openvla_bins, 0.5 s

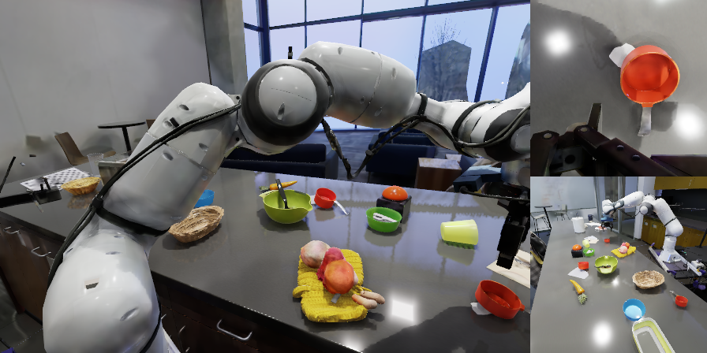R 507 169 536, 6 94 33, 76 -26 59, 88. Camera 504, -6 -94 -33

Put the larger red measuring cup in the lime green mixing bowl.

133 142 132 128 126 128 255
